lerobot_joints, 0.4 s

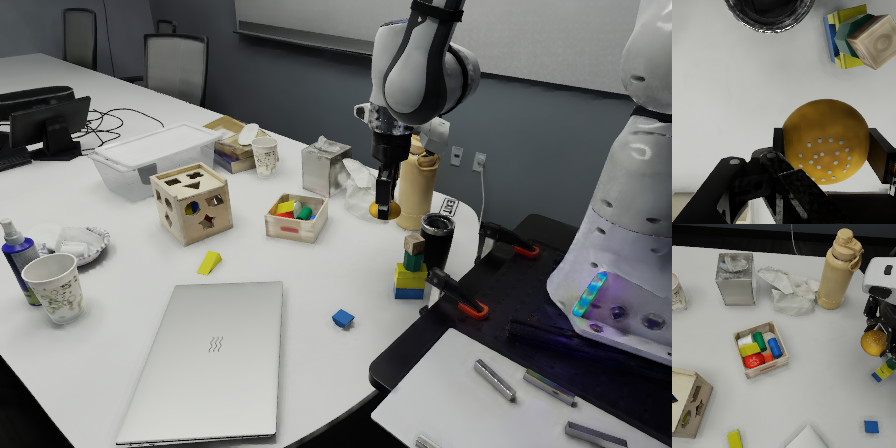R joints -10 16 3 -154 -8 170 -27, 398 -29 179, -1 0 -100, -45 89 1, 61. Camera -13 594 599, 56 -64 -53, -75 -67 1
{"j1.pos": -9.6, "j2.pos": 16.0, "j3.pos": 3.3, "j4.pos": -154.0, "j5.pos": -7.8, "j6.pos": 169.8, "j7.pos": -26.8, "grip.pos": 70}

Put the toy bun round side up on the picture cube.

{"j1.pos": -9.5, "j2.pos": 6.7, "j3.pos": 3.3, "j4.pos": -165.8, "j5.pos": -7.6, "j6.pos": 172.9, "j7.pos": -26.2, "grip.pos": 24}
